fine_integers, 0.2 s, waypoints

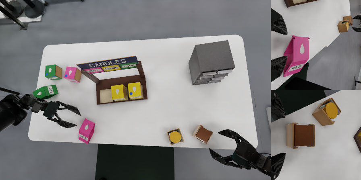R 273 -434 52, 33 55 -77, 86 -52 -1, 78. L 339 229 48, -33 -79 -51, -92 39 0, 51. Camera 305 -201 861, 24 16 -96, 4 -99 -15
27282,-43432,5207,-23248,-13102,-8428,7773,33936,22870,4785,12114,-18168,6866,5129

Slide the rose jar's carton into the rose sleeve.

27916,-42359,3509,-23233,-13067,-8430,7780,33426,21230,3301,12172,-18116,6866,5007
